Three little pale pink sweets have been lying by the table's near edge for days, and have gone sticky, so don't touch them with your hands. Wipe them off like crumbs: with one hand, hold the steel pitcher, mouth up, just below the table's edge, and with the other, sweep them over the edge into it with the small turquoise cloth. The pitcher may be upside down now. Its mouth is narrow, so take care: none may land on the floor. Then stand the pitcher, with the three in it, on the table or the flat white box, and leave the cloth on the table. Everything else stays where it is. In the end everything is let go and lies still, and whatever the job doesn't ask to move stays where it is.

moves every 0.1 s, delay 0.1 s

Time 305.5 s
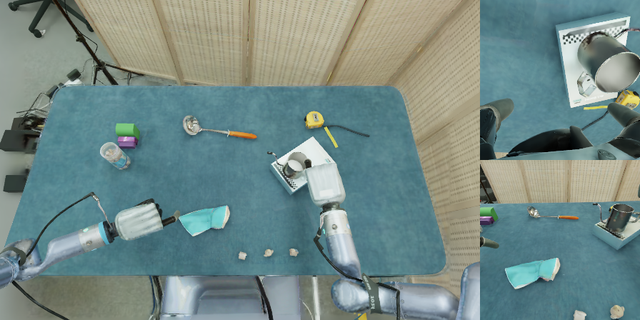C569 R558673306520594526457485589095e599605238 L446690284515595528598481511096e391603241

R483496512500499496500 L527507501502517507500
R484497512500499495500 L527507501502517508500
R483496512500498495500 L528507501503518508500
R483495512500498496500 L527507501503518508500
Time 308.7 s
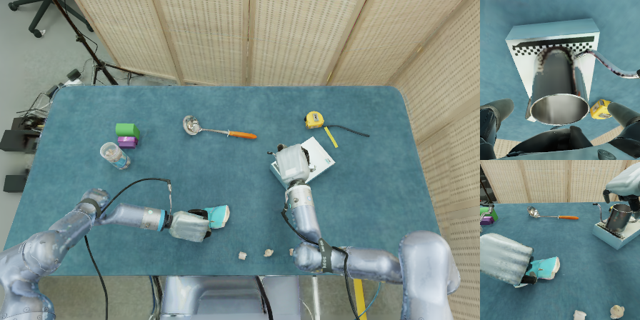C569 R546683322536589527449495586095e582612250 L472709282508595529590506457028e417615255

R501507500 L500507500
R501504500 L500505500
R499502499 L499504499
L498503499
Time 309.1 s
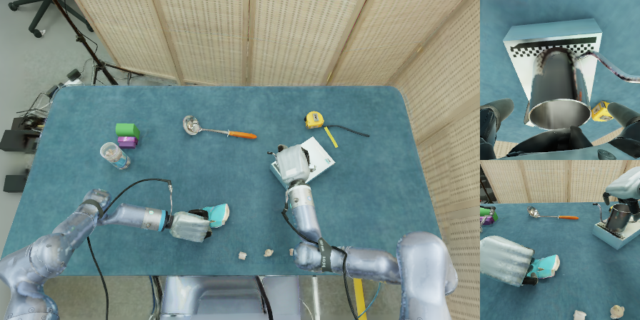C569 R547685323536589527449495586095e582613250 L472711282509595529590505457028e418618254

L498503499
L498503499
L498503499
L498503499
L498503499
L498503499
L498503499
L498503499
L498503499
L498503500
R500500500500499500460 L498503499
R501500500500499500460 L498503499
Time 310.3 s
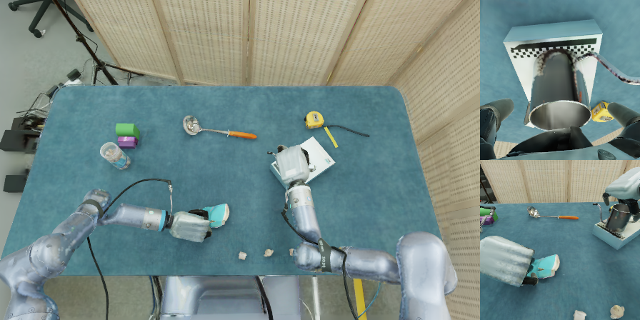C569 R546685323536589527449495586083e582613250 L472711282509595529590505457028e418618254

R501500500500500500460 L499503500
R501500501500500500460 L499503500
R500499501500500500460 L498503499
R500499500500500500460 L498502499
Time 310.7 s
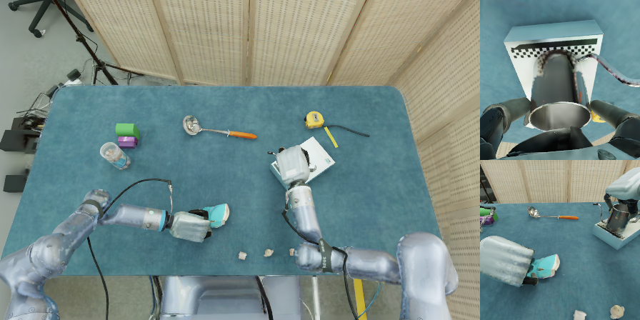C569 R547685322536589527449495586061e582613249 L472711282509595529590505457028e418618254

R500493500 L498502499
R500488500 L498503500
R500483502 L499503500
R500484502 L499503500
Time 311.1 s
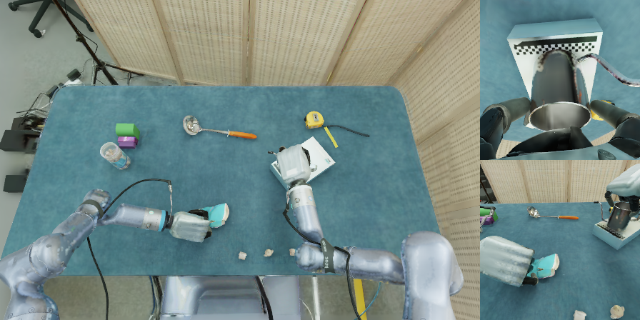C569 R547682322536589527449495586061e583611250 L472711282509595529590505457028e418618254

R499486502 L498503500
R499489501 L498503500
R499490501 L499502500
R500491501 L499502500
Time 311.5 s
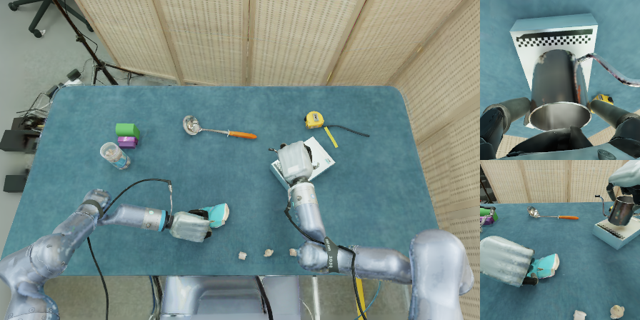C569 R547678322536589527449495586061e584607250 L472711282509595529590505457028e418618254

R500491501 L498503500
R500492501 L498503500
R499492501 L499503500
R499495501 L499502500
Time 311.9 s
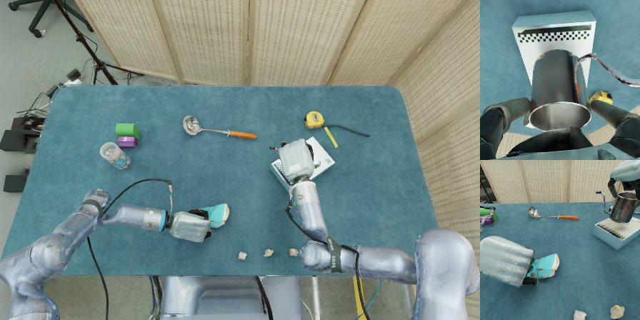C569 R547675322536589527449495586061e584605251 L472711282509595529590505457028e418618254

R499497501 L498502500
L498503500
L498503500
L498503500
